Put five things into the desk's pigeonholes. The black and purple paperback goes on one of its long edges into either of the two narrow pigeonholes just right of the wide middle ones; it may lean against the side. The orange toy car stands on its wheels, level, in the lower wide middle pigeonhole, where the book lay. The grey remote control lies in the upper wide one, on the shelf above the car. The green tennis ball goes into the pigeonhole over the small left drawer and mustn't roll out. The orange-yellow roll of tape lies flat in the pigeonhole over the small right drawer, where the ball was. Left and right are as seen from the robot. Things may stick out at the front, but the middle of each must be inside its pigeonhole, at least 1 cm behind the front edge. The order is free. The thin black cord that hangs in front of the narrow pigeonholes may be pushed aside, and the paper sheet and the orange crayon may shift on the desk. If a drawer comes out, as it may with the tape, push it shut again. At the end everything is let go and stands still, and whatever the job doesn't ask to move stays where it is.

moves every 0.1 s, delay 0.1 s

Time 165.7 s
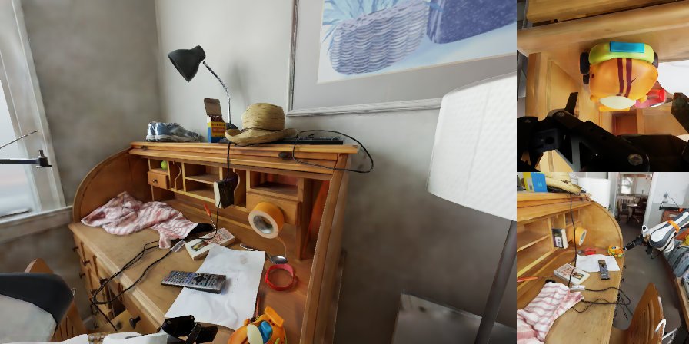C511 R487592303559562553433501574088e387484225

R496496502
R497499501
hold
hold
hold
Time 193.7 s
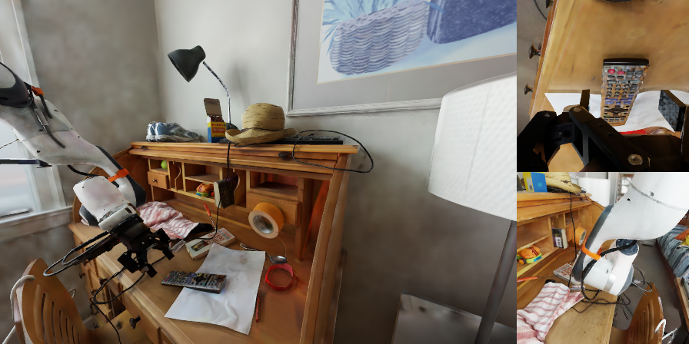C511 R427599357566574487519501598068e331473347

R512513503
R510509504
R510508503
R509508502
R509508502
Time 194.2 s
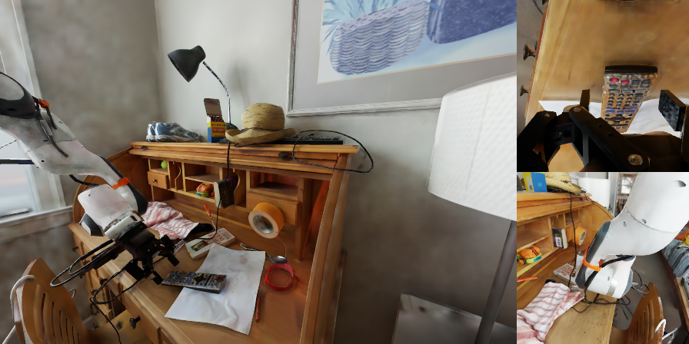C511 R431603357567573487518501598068e329480350

R506507502
R505507502
R505507502
R505507502
R505506502
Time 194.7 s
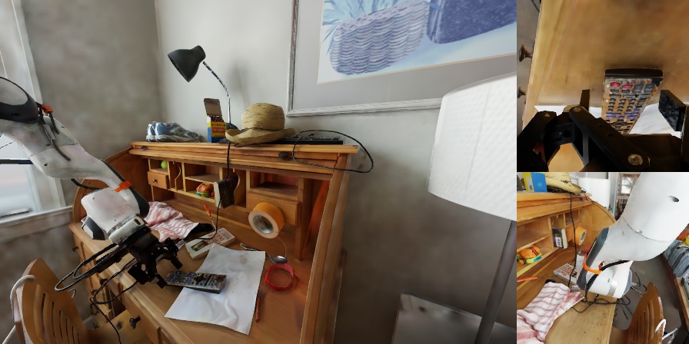C511 R433606357567573487518501598068e328483351

R505505502e499508503
R503503503e500506502
R501502502
R500501501
R500501502
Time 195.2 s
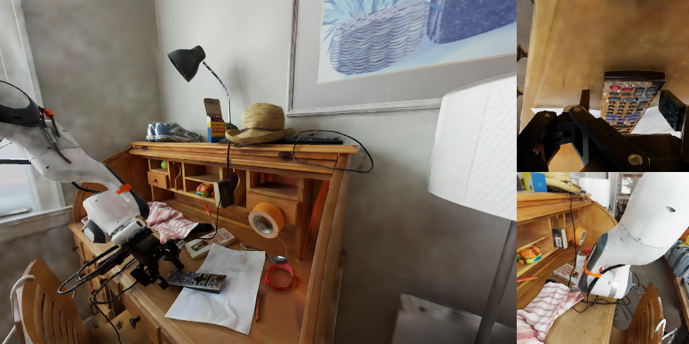C511 R434607357568572487518501598068e328485352

R500501502
hold
R499501499
R498501498
R498500497
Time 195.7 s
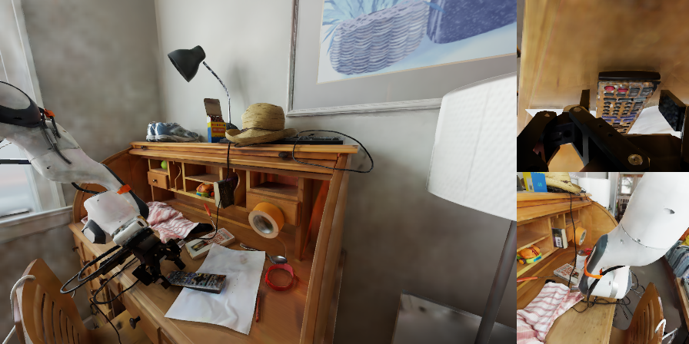C511 R435607358568572488517500599068e328486352

R497499498
R498499498
R498499499
hold
hold
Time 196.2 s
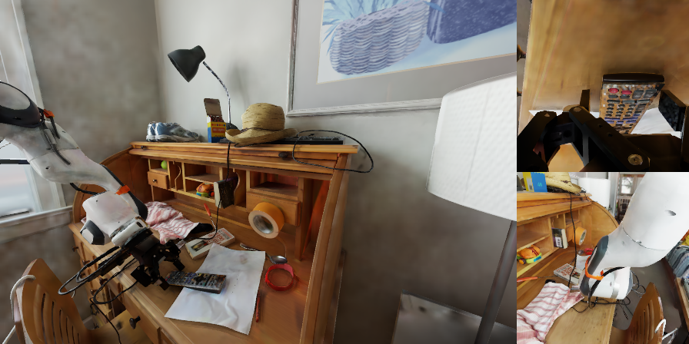C511 R434607357568572488517500599068e327486352

hold
hold
hold
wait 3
R500500501500500500460e506498499
R500500501500500500460e506498499
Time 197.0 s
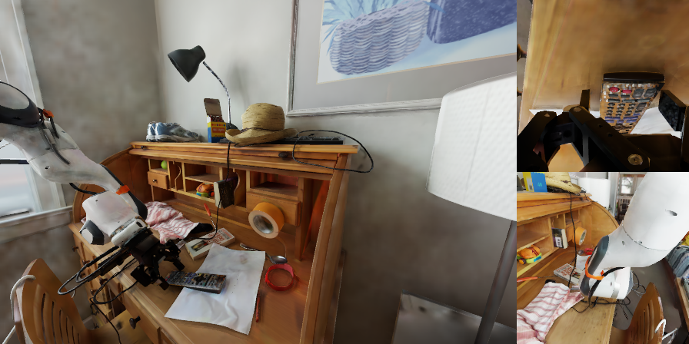C511 R434607357568572488517500599067e327486352

R500500500500501500460
R499500499500501500460
R499500499500501500460e506498499
R500500500500501500460
R500500501500500500460
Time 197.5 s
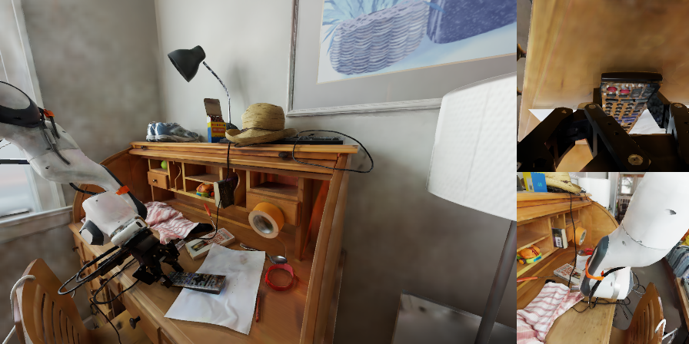C511 R434607357568572488517500599048e328485352

hold
hold
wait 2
R500496501
R501493501
R501489501
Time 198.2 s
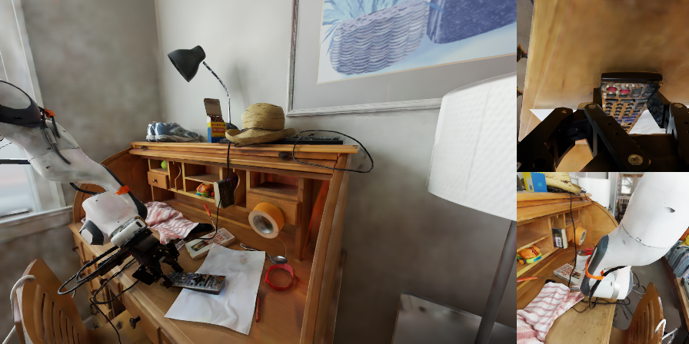C511 R434607357568572488517500599048e329485352

R501486501
R500487500
R500489499
R499492498
R499494497
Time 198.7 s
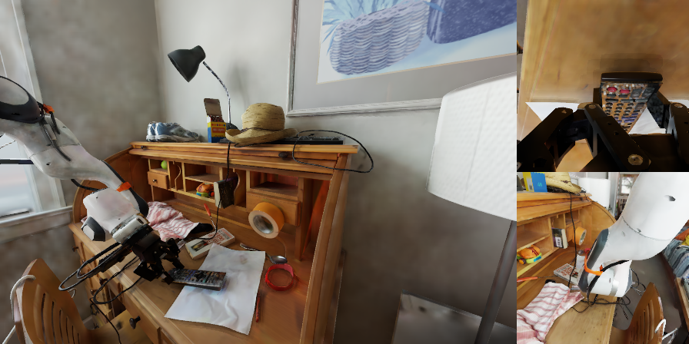C511 R435605358568573489516500599048e330483351

R499495496
R499495496
R499496497
R499497498
R499498499
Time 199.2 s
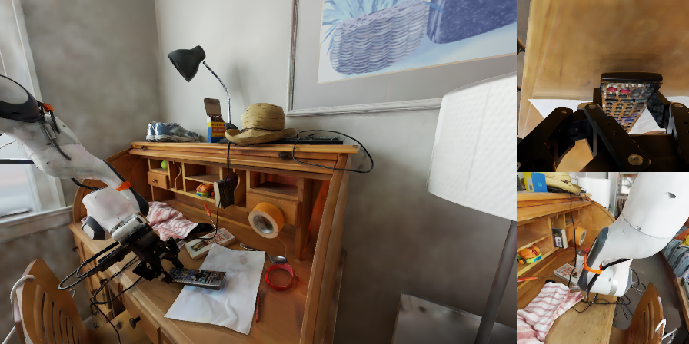C511 R435604357568572488517500599048e330482351

R499498499
hold
hold
hold
hold
hold
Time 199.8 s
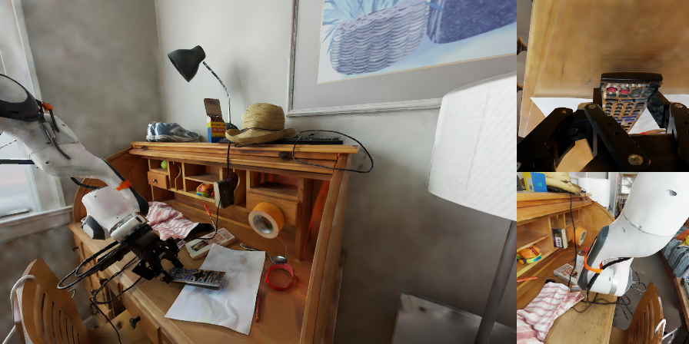C511 R434604357568572488517500599048e330481350

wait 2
R500495501
R500489500
R500475501
R499462501
R492453508501495501490
R486447514502491503490
R475446522502484503490e489440459
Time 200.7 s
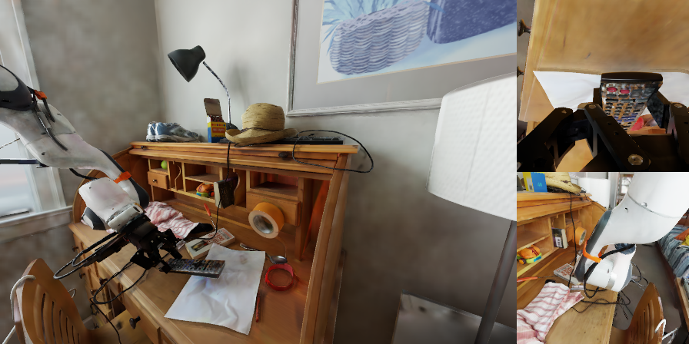C511 R434594358570570488515501599048e331473346

R466446528501478503490
R459448532501474502490
R454451533501473502490
R455454534501473502490
R457455535501473502490
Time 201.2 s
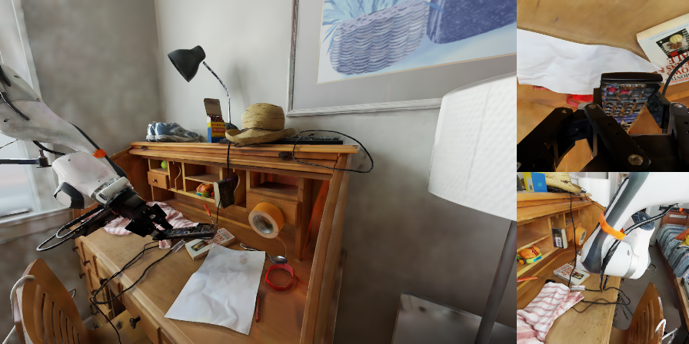C511 R423574370570571508487502599048e327455331

R463456540502473502490
R467456543501472502490
R473460543501474502490
R477464542501476501490
R481471540501479502490
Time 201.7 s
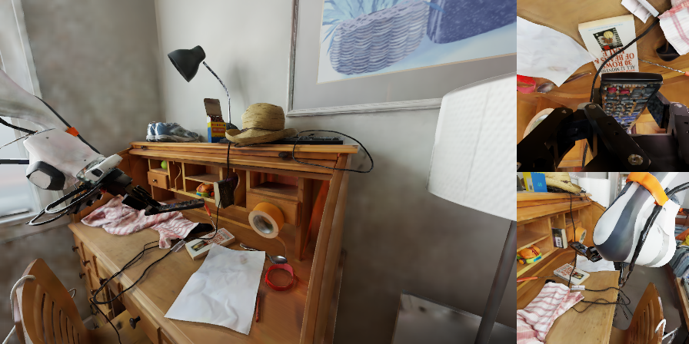C511 R409560385563572530456502590048e328442315

R481476541501480502490
R483479542501480501490
R486479543501481501490
R491483536501486501490
R493485533501488500490
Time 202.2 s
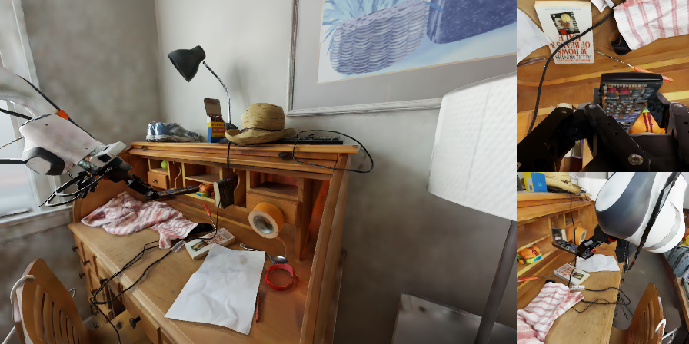C511 R401552396553573543436501577048e331438306

R495486530501490500490
R495488528501491500490
R496489527501492501490
R497490524501493501490
R498490522501494501490
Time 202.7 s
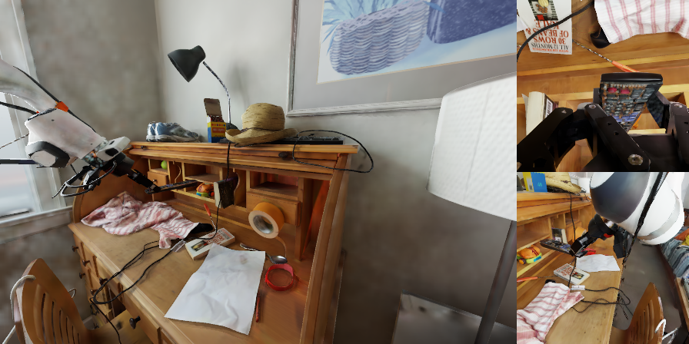C511 R398548403548573549428501569048e331437304

R499492519502496501490
R499492518502496501490
R499493518501496501490
R498492520501495500490
R499492519501496500490
